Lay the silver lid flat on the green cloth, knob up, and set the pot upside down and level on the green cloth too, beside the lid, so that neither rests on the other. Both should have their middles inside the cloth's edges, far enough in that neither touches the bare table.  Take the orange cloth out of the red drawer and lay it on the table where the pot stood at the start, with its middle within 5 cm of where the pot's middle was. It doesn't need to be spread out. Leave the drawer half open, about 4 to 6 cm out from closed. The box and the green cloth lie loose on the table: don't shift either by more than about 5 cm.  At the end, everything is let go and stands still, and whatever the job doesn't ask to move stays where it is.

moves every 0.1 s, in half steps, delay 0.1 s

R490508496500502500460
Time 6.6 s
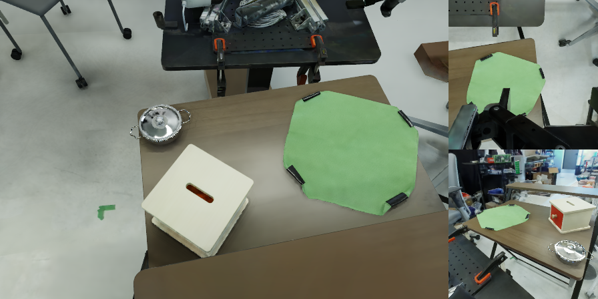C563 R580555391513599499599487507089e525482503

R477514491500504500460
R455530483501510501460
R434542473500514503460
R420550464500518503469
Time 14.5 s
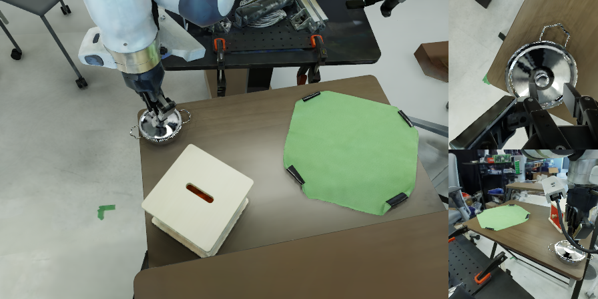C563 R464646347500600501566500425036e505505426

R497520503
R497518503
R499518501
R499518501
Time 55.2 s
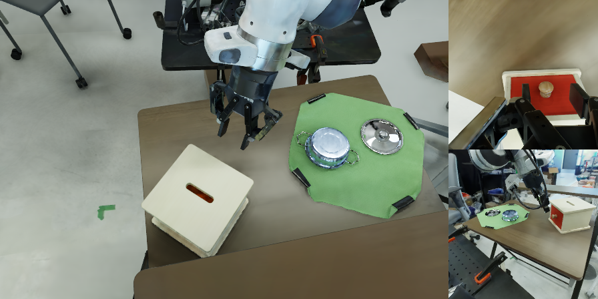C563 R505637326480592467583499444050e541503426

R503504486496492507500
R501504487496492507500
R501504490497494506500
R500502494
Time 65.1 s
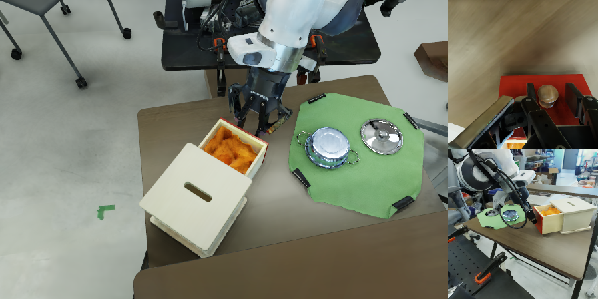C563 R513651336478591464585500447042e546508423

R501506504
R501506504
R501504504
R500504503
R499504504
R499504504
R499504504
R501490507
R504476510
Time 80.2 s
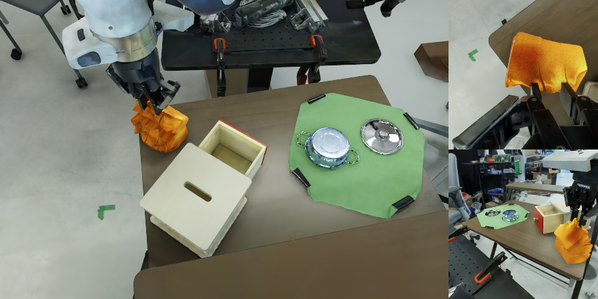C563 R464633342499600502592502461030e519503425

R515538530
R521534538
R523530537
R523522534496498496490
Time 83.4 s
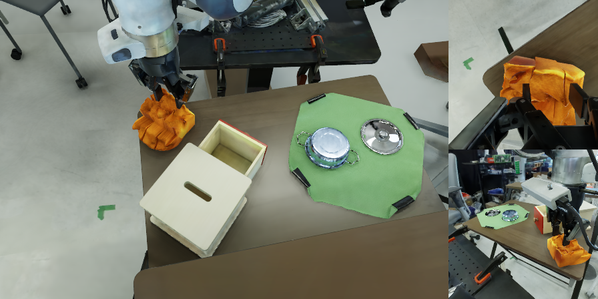C563 R470644354500600500592500462049e519502427

hold
hold
R500490500
R500480500
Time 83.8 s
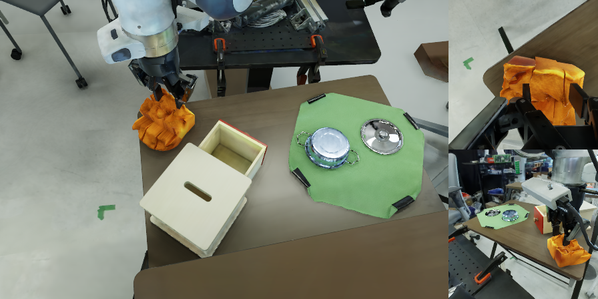C563 R470644354500600500592500462049e519501427

R516452496499502501500
R530426496494504503500
R558432493491506506500
R585450497489510508500
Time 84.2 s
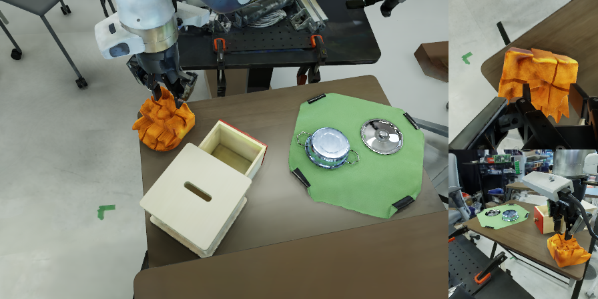C563 R471639351500600497593499462049e520500429

R595474502487512510500
R599490503486514511500
R596498503484514513500
R588498503484514513500
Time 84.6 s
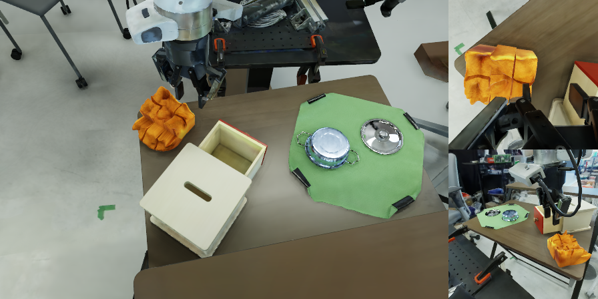C563 R485634347496599489591499458049e526495434

R588500500484514513500
R586502499482514513500
R583502499483514511500
R575512499484514510500
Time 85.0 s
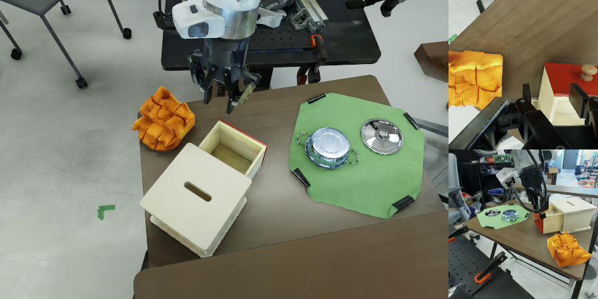C563 R499635345490597480589500454049e533494436

R561518499487512510500
R544524499490510510500
R530528499491510508500
R520526497493508510500
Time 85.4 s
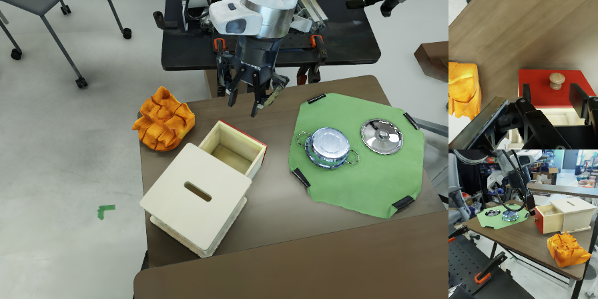C563 R510637344486595473587499451049e539495436

R514522497494508508500
R511518497496508507500
R508516497494506506500
R508516497496506504500
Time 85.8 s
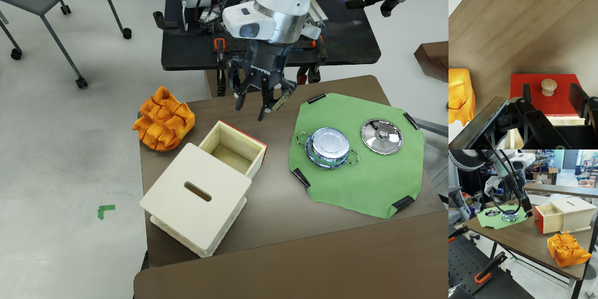C563 R514639343484594471586499449049e543497435

R508516497496506504500
R513518499496508504500
R513516499496506504500
R508514500497506503500
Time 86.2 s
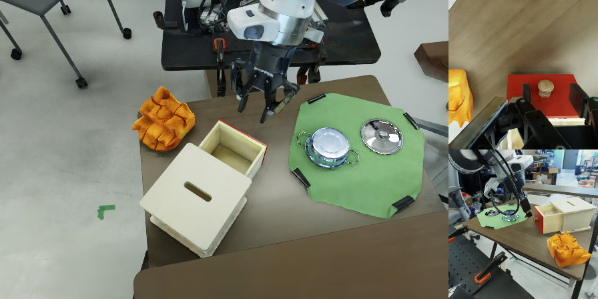C563 R515640342482594470586499449049e545498434

R503512500497506503500
R500510500499506501500
R500508500
R500508500
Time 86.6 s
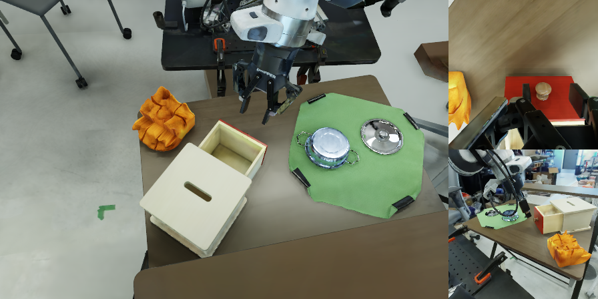C563 R516641342482593469585500448049e546499433

R500506500
R500504500
hold
hold
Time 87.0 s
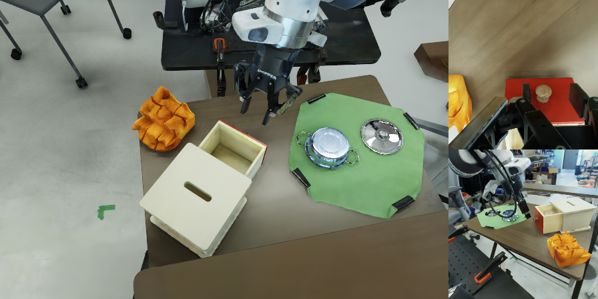C563 R516642343481593469585499447049e547500433

hold
hold
hold
hold
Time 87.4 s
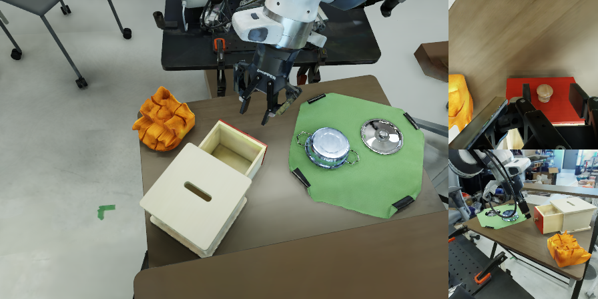C563 R516642343480593469584500446049e547500433

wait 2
R499510496
R496518490
R485542476501498501500
R475564460
R473560462
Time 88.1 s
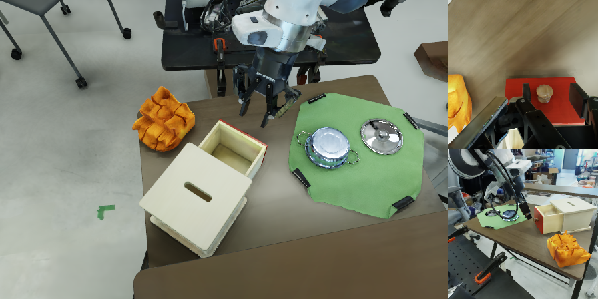C563 R515644341480593469584500446049e547501431

R468548453
R468530448
R479514456499494501500
R482508459500494500500
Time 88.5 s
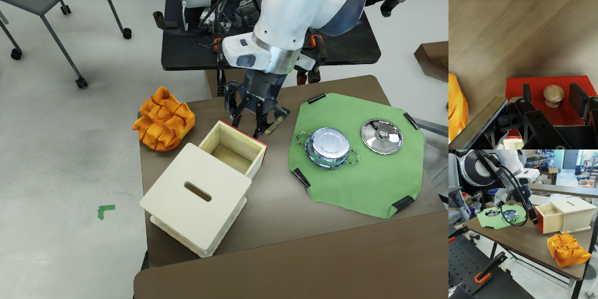C563 R510650335479593469583501445049e545507424

R483506463501494499500
R485506465501494499500
R487506473504494499500
R487508479504494499500
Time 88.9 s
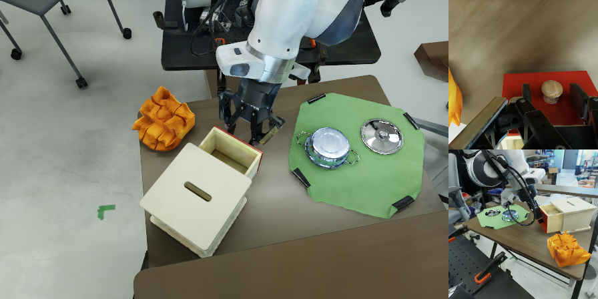C563 R508650330478592467583500444049e544510421

R490508482506492500500
R492508483507492499500
R492508483507494499500
R492506486506494497500
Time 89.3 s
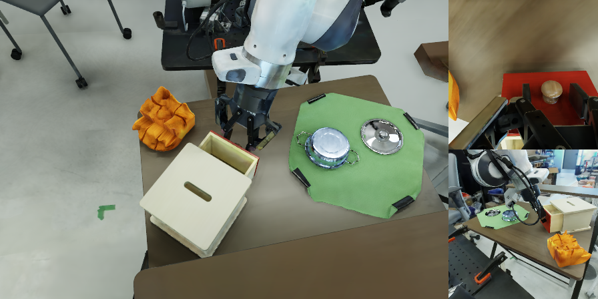C563 R506650327478592467583500445049e543511420

R493506487506494497500
R493506490506494497500
R496506493507494499500
R497506497507492499500
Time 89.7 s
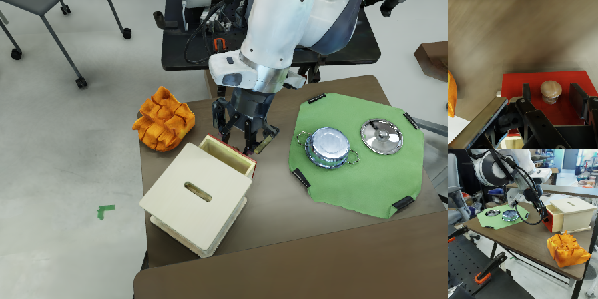C563 R505650325478592467583499444049e542512419

R499506499507492499500
R499506501506494500500
R499506501506494500500
R499506501506494500500
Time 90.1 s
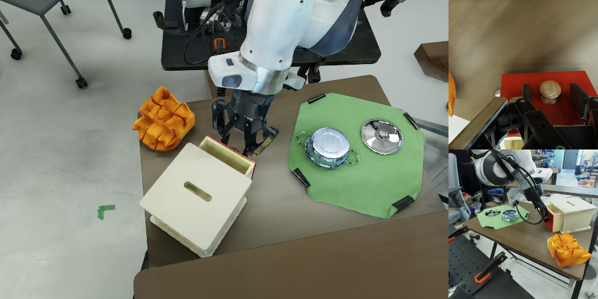C563 R505650325479592467583500445049e542512419

R499506501504494499500
hold
hold
hold
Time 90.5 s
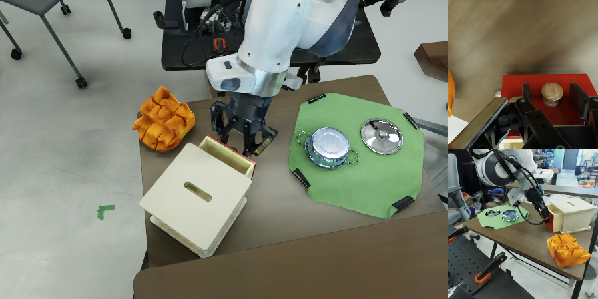C563 R504651325479593468585501447049e541512418

R504496501
R504496501
R501496501
R501496501
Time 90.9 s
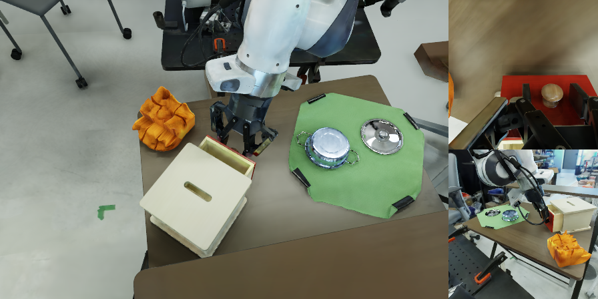C563 R505651325480593468585500447049e540512418

R501496501
R501496501
R500496503
R501496501
R500496503
R500496503
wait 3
R501500504
R500500506
R504492513
R511484520
R523446534
R531412548
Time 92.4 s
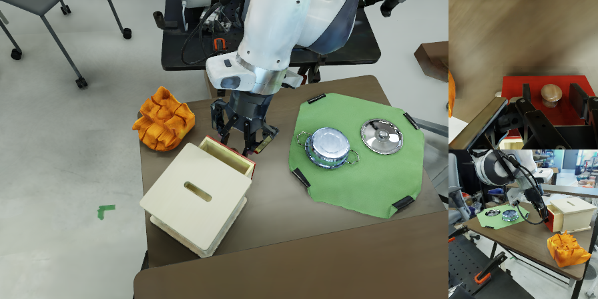C563 R505650326480593468585500447049e540510420

R531374548
R530348544
R524368535
R517398528500506494500
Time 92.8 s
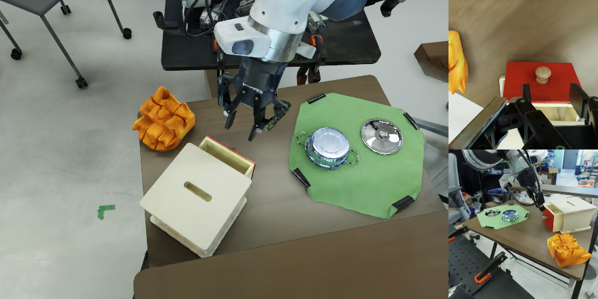C563 R508633330479592468586502449049e544501431

R510444521500506497500
R503474511
R500492503
R499498496
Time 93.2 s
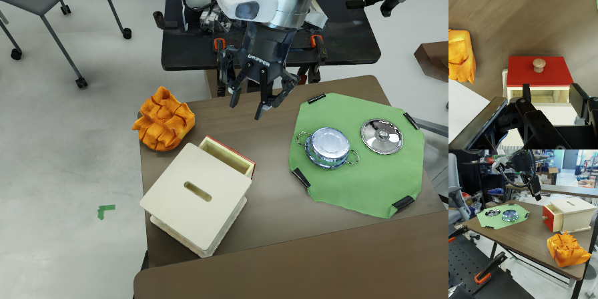C563 R510624334481593469586501449049e543493440

R499496490
R499494487496504501500
R499494487
R499496487
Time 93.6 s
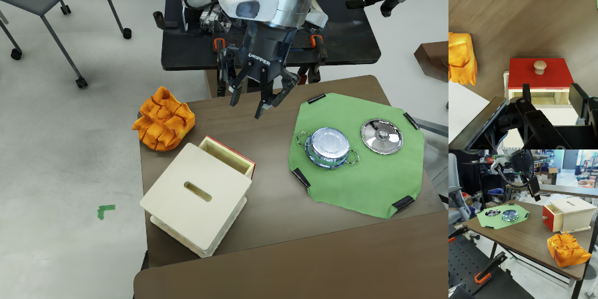C563 R510624335481593470585501448049e544493441

R497496489
R497498489
R497498492
R496500493
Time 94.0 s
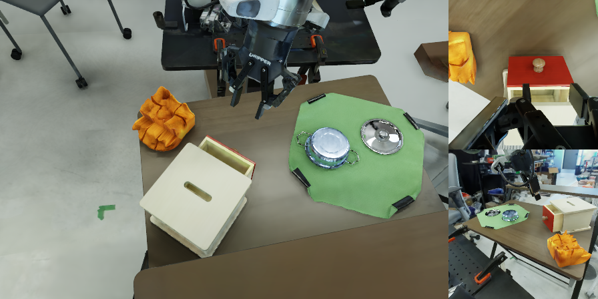C563 R511623334481593469585500447049e544493441

R496502496
R497504497
R497504497
R499504499
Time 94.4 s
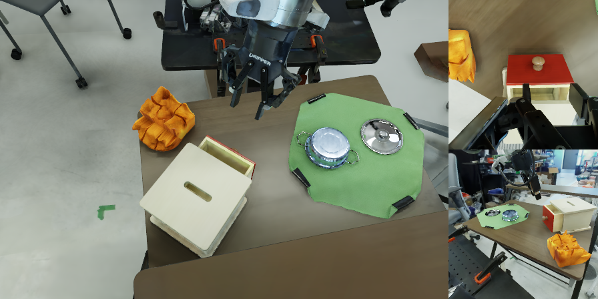C563 R510623333480593469585500447049e544493440

hold
hold
hold
hold
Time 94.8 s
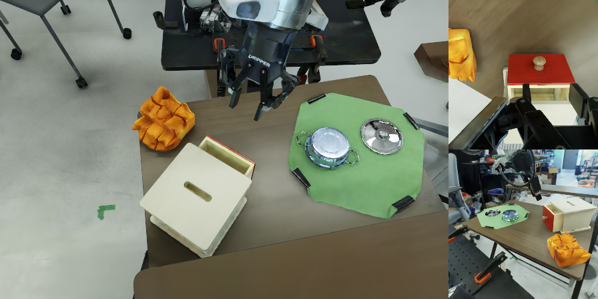C563 R510623333480593468585501447049e544494440

hold
hold
hold
hold
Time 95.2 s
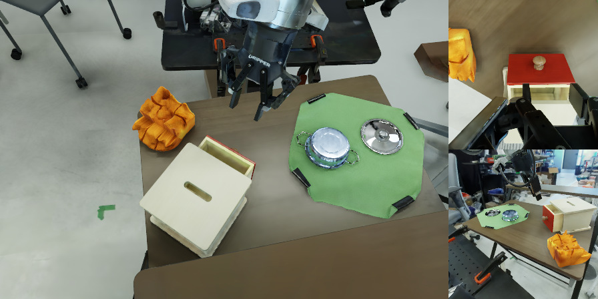C563 R510623333480593468585501447049e544494440

hold
hold
hold
hold
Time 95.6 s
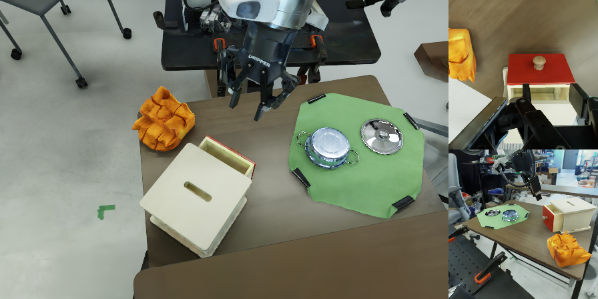C563 R510623333480593468585501447049e544494440

hold
hold
hold
hold
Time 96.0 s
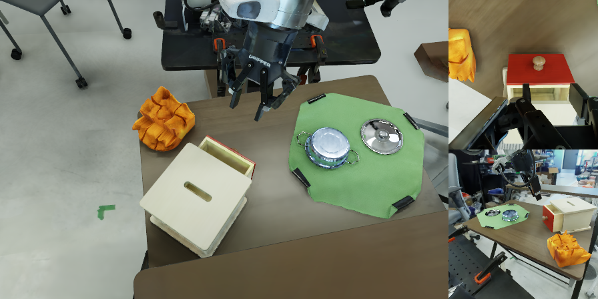C563 R510623333480593468585501447049e544494440

done
